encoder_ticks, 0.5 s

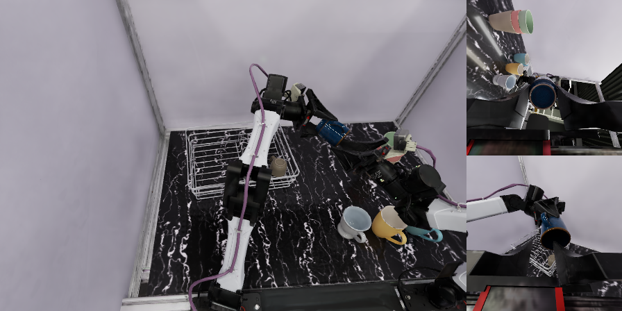R joints 35 80 36 64 -4 13, 337 -37 317, 71 61 35, 69 -70 -18, 49. L joints -19 126 127 -36 69 -55, 413 -17 328, -3 -98 -21, -4 -21 98, 60. Camera -115 290 836, 64 -3 -77, -5 -100 0
2448,2961,2457,2780,1997,2199,49,1829,3486,3492,1641,2833,1423,60

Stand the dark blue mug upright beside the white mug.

2458,3009,2513,2774,2012,2187,50,1829,3486,3492,1641,2833,1423,19
